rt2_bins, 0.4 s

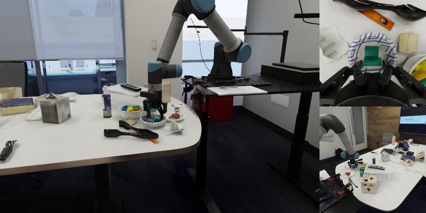R 513 307 37, 1 0 -100, 79 -61 1, 66. Camera 712 1554 478, -17 -94 -29, -98 18 -1

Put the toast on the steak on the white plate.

0 131 127 148 128 128 128 42
